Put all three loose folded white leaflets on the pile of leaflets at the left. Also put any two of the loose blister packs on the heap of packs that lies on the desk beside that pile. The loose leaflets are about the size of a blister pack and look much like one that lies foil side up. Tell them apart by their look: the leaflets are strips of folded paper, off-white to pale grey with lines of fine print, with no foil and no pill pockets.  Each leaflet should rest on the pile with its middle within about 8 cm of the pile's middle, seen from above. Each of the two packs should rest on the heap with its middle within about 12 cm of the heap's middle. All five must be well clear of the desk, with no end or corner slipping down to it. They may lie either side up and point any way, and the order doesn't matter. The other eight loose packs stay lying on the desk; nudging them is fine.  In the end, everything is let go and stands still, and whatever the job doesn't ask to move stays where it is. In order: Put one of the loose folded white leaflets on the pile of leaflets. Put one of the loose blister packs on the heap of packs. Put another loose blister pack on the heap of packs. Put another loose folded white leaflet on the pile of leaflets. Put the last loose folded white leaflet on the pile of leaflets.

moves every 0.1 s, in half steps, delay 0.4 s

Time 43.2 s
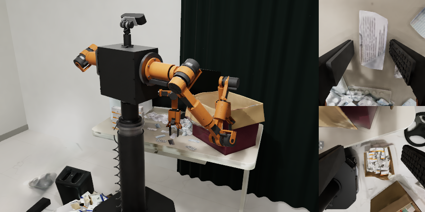C521 R600686628515597520576502436073e577669569 L530737715501600500406501535050e452651713

L499498498
L499496498
hold
L500498500500500500492
L500496500500500500493
L500496500500500500488
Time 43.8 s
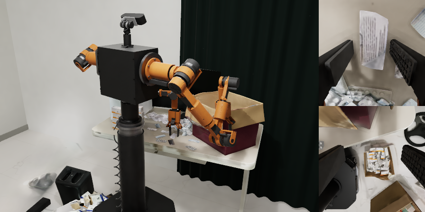C521 R600686628515597520576502436073e577669569 L530737715501600499407501536051e452651713

L500498500500500500492
L500500500500500500481
L500500500500502500486
L502500499500502500488
L500500500500500500488
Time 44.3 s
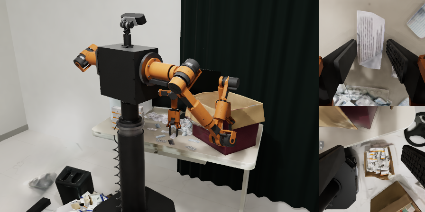C521 R600686628515597520576502436073e577669569 L529737716500600500406500535040e452651713

L500500500500500500488
L497480503
L493460504
L468448527503484497490
L444440548506468495490
L430442557506464495490
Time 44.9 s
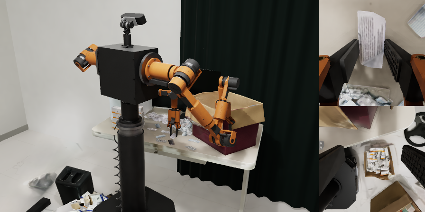C521 R600686628515597520576502436073e577669569 L529736715500600500406500535035e451651714

L430440557505464493490
L430440557506464495490
L432440556506464495490
L461466532503480497490
L488494510
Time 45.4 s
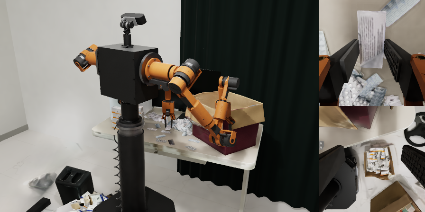C521 R600686628515597520576502436073e577669569 L518721725504600503401503514035e441656719

hold
hold
hold
L504502515500492497490e498500501
L514506558504470492490e501498502
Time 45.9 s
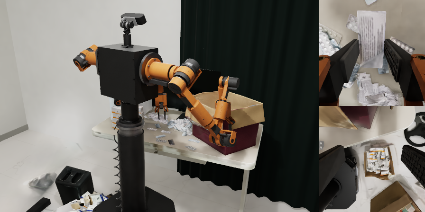C521 R600686628515597520576502436073e577669569 L507712734506600508400506494035e432660723

L520512613505444488490e505494503
L513520658509424485490e508490506
L496528682510414484490e508488506
L474536682509412485490e509488505
L457540665506418485490e511488504
L449540633505430488490e508490501
L452536593504448492490e506494501
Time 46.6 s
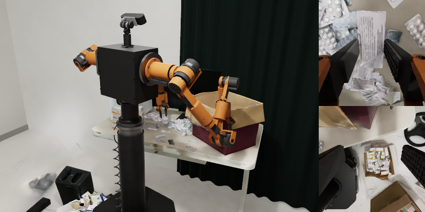C521 R600686628515597520576502436073e577669569 L510716760510598516414516451035e433659723

L471524553503470495490e504496502
L488510520502488499490e502498499
L498502504
hold
hold
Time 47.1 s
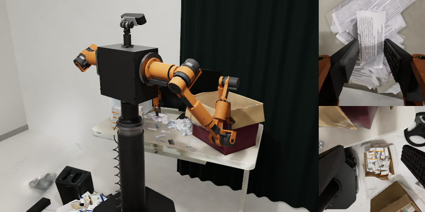C521 R600686628515597520576502436073e577669569 L499726795506596526462526411035e435656724

hold
L500502500
L500504500
L500504500
L500504500
L500506500e487500513
L500506500e484500516
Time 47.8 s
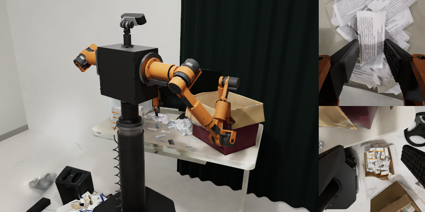C521 R600686628515597520576502436073e577669569 L498727796506596526465527410035e435656724

L498504501
L498504501
L500506500
L500506500
L500506500
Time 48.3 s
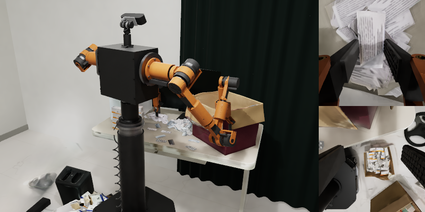C521 R600686628515597520576502436073e577669569 L499728796506596527465527410035e434656726

L499506498
L500504500e488500510
L500506500e487500513
L498506501
L500506500
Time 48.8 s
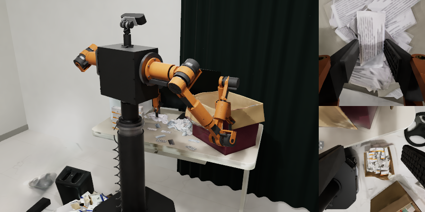C521 R600686628515597520576502436073e577669569 L499729797506596527465527410035e434656726

L500500500
L500500500
hold
hold
L500498500
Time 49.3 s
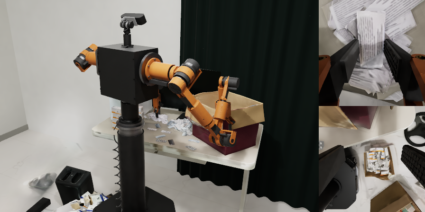C521 R600686628515597520576502436073e577669569 L499730796506596527465527410035e433656727

L500494500
L500496500500500500514
L500498500500500500510
L500500500500500500507
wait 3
L499480496
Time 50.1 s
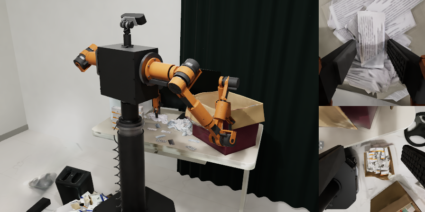C521 R600686628515597520576502436073e577669569 L499730796506596527465527410044e433656727

L496460493
L482446463496494514463
L467438434491488530463
L467434421489488534474
L468432423489488534494e546462506
L483462457494494518507e522476511
L496488493498500504506
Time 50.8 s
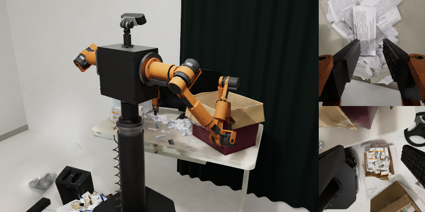C521 R600686628515597520576502436073e577669569 L495722791497597524466522409022e434655727

L498500501500500500505
hold
hold
hold
L499502493e497502500
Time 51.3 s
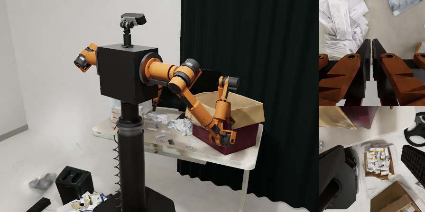C521 R600686628515597520576502436073e577669569 L491711779479596518469511406002e443649727

L499510477501498502500e490508500
L496522457501494502500e481514502
L491532435500494503500e473520504
L480542413497496505500e465524505
L467552390495496509500e461526503
L450558376493496514500e459528500
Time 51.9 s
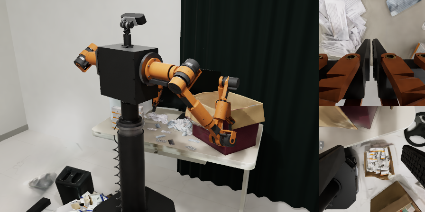C521 R600686628515597520576502436073e577669569 L491712776478596518470512405003e441650727

L434558373493498516500e459528497
L425554378494500518500e459526497
L424544392494502518500e465522498
L433532415494502515500e472516497
L457518450496500508500e480510498
